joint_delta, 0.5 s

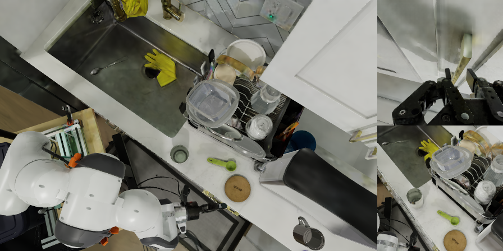R joints -32 47 -7 -122 154 106 -91, 576 -353 96, 96 -22 -17, 21 16 96, 32. Camera 473 -203 1171, 8 22 -97, 94 -34 0

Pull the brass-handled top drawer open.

R500501500504493511501501
